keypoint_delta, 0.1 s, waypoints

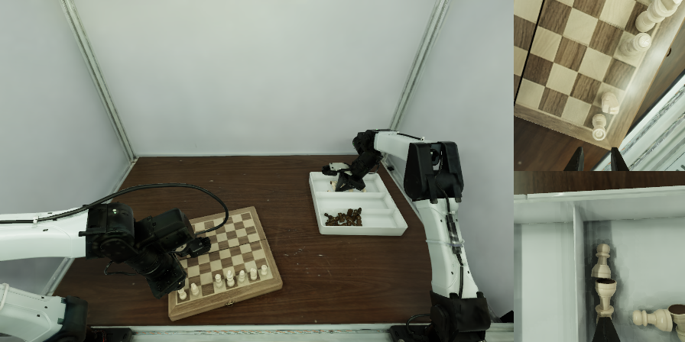R 299 626 657, -46 89 0, 5 3 100, 0. L -189 557 279, 18 97 14, 62 0 -79, 22. Camera 656, 0 63 78, 100 1 0

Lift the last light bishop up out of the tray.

R488495496501501500500501500 L499500500501500500501500500
